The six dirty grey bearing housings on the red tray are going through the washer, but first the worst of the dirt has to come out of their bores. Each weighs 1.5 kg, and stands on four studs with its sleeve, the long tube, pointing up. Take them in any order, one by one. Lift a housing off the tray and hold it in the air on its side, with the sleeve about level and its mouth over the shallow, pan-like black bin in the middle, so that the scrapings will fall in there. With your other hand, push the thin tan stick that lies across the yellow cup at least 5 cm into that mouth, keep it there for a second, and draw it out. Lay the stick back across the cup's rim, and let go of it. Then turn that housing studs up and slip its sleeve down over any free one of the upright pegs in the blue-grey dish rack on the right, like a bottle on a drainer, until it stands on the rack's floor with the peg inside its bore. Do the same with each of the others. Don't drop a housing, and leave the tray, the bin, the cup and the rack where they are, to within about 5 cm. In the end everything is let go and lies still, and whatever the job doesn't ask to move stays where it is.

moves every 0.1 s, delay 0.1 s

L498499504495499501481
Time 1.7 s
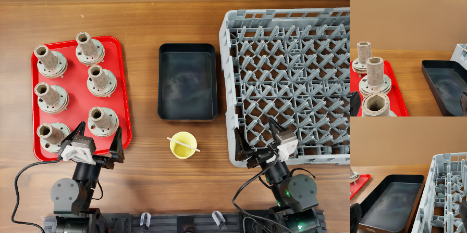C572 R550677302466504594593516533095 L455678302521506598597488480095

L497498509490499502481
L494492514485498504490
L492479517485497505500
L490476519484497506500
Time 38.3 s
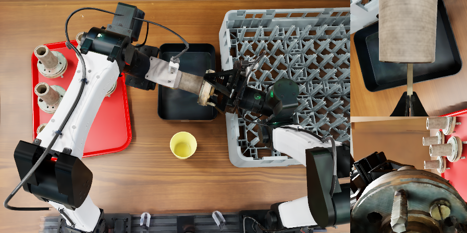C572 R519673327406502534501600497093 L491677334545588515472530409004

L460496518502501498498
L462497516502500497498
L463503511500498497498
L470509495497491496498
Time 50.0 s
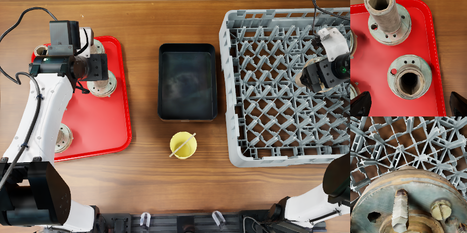C572 R596678336489595529590497543093 L442686346500588548600499503076

R534502500493485491490
R532502499493486492490
R531502498493486492490
R527502496493487493490
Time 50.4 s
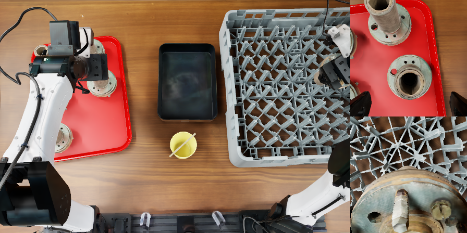C572 R609679339497597524584489553093 L442686346500588548600499503076

R522502495493489495490
R517501495493490496490
R514501494494492497490
R508500492494493498490
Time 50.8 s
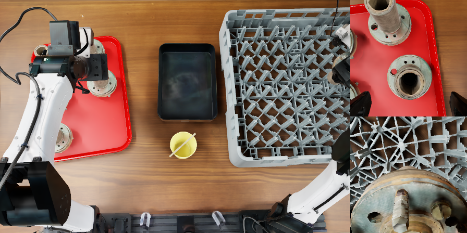C572 R617679340503598520578485561093 L442686346500588548600499503076

R506500491495495499490
R506500491494495500490
R507501491495496500490
R508501492495496499490
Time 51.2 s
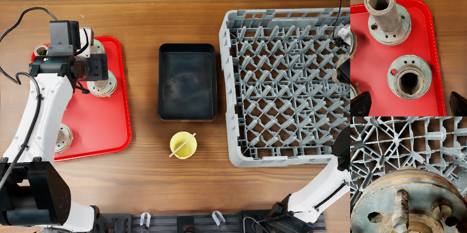C572 R620679341505598518574484565093 L442686346500588548600499503076

R508502491494497499490
R507500492495497499490
R503500490495498500490
R500500489495498501490
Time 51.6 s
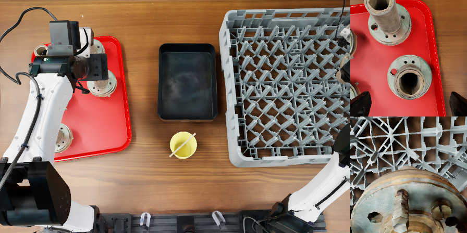C572 R623680342506598517572483567093 L442686346500588548600499503076

R499500489495499501490
R499500489496499501490
R499500489496499501490
R499500491496499501490
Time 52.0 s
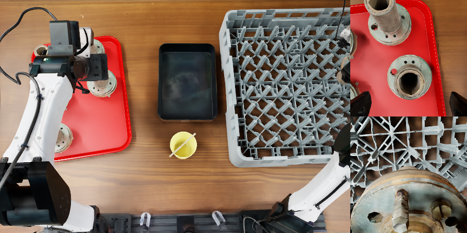C572 R623680341506599516571485568093 L442686346500588548600499503076

R500499494
R500499498
hold
hold
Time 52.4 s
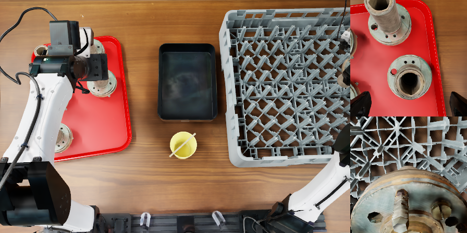C572 R623679339506599513571487569093 L442686346500588548600499503076

hold
hold
hold
hold
hold
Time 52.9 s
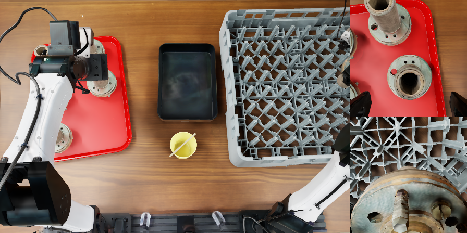C572 R623680339505599513571487569093 L442686346500588548600499503076

hold
R499505499498501501490 L500510502
R497509499496501502490 L499520504
R498513499496501503490 L499536502
R498514499496501503490 L499550498495500500500
R498510499497501502490 L499547495494500500500
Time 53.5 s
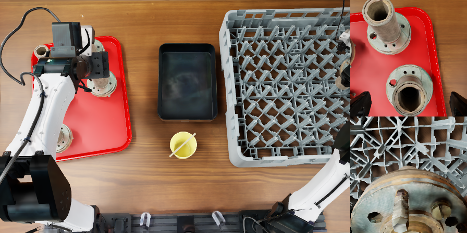C572 R623683339504599510571490569093 L442690350500585552600499502076

R497510499497501502490 L499546495495500500500
R497512499496501502490 L499545496497500500500
R497511499497501502490 L499539494496500500500
R498514499496501503490 L499536490494500500500
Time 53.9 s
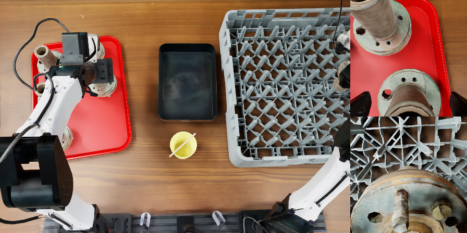C572 R623686339503600508571493570093 L442703352500586551600499502076

R498515499496501502490 L499531493496500500500
R498521499497501502490 L499522494
R498526499497501502490 L499517491496500500500
R496530496496501503490 L499511491497500500500
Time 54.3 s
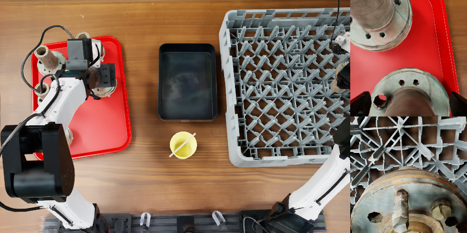C572 R624690340502600506571494570093 L442710352500587550600499502076

R495531494495501503490 L498508492
R495529493495501503490 L499509491
R495526493495501503490 L499506493
R495521493496501503490 L499503496
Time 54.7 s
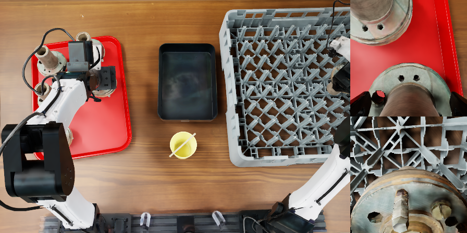C572 R624696341501600506571495570093 L443712351500588548600499502076

R495519492496501503490 L498500498
R495519492496501503490 L498500499
R495519492496501503490
R495520492496501503490
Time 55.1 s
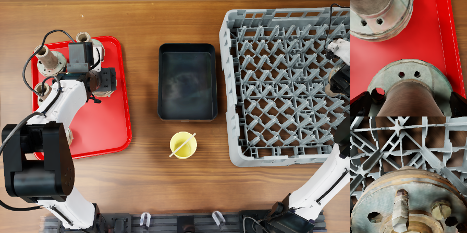C572 R624699341501600505571496570093 L442713350500588548600499503076

R495521491495501503490
R495518491495501503490
R495516491496501503490
R495513491496501502490
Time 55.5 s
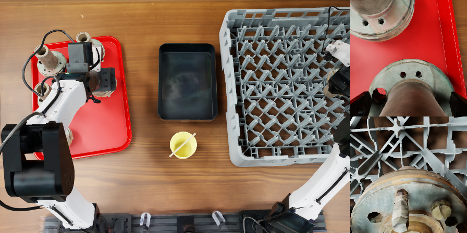C572 R624701341501600505571496570093 L442713350500588548600499503076

R495511491496501502490
R495510491496501502490
R495510491496501502490
R495508491496501502490
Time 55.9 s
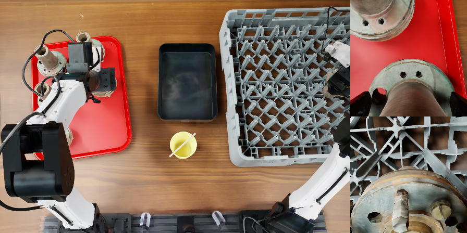C572 R624703341501600504571497570093 L442713350500588548600499503076

R496505493497501502490
R497503495
R497503495
R497503496
R498503496
R498503496
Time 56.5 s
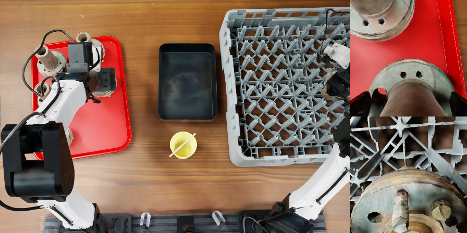C572 R623704340500600503572498569093 L442713350500588548600499503076

R498503496
R498503496
R498503497
R498502497
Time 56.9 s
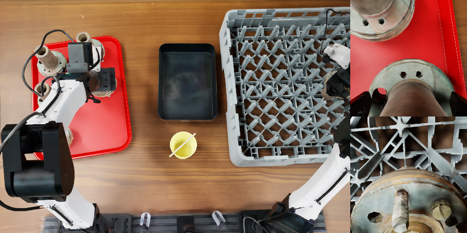C572 R623704340500600503572498569093 L442713350500588548600499503076

R498502497
R498502498
R498502498
R499502498
R499502498
R499502498
R499502499
R499502499
R499502499
R499502499
R499502499
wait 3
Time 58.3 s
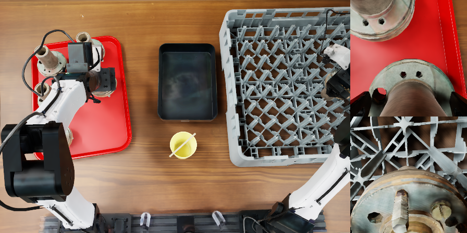C572 R623704339500600503572498569093 L442713350500588548600499503076

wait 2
R500502501500500500514 L501499500500500500460
L500499500500500500460
L500499500500500500460
R500501502 L499499500500500501460
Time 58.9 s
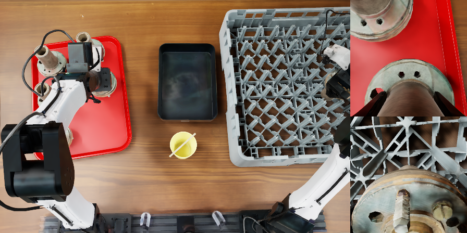C572 R623704339499600502572499569094 L442713350500588548600498502046

R500501502 L499499500500500501460
R500501502 L499499500500500501460
R500492501502500499500 L499490500502500501490
R500483501504500498500 L499480500503500501490
R501464502506500497500 L501462500506500501490
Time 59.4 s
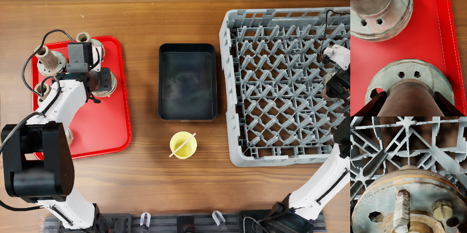C572 R623704339499600502572499569094 L442713350500588548600498502046

R501445502509501495500 L503444501509500501490
R498434504512502495500 L510436505512500494490
R495430506515503495500 L517429514515500487490
R497449509513503496500 L517429523519500488490
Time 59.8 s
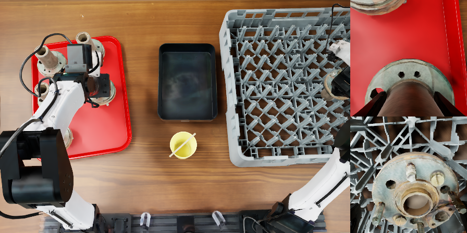C572 R622692337502600505572495569095 L442712342500592538600499502046

R499470509510503498500 L514432528521500490490
R500488510506502499500 L509433533522500494490
R501494509504501500500 L506434533522499496490
R501494509504501499500 L506434533522500496490
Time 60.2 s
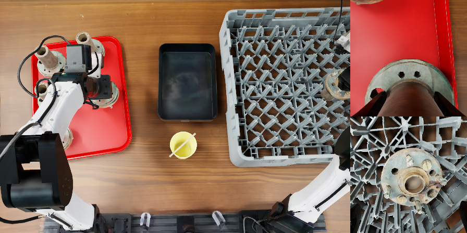C572 R621683337504599512573489567095 L445711340506593536600493503046

R501493509504501499500 L505434533522500496490
R487491506507506504500 L515431530520500489490
R474489503510511509500 L525432524517501481490
R461489497511514514500 L533441514512501475490
